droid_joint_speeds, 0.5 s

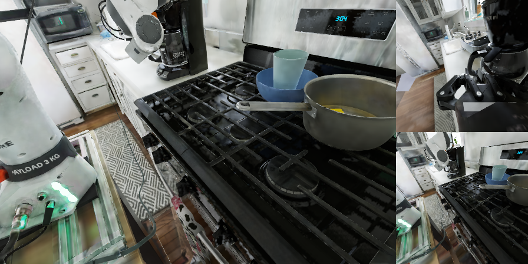R joints 24 8 7 -142 123 129 39, 432 408 160, 26 91 -32, 92 -33 -22, 35. Camera 152 -463 356, 36 70 -61, 83 -54 -13

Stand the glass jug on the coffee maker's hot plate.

[0.00, -0.01, -0.01, -0.01, 0.00, 0.00, 0.00, 0.60]
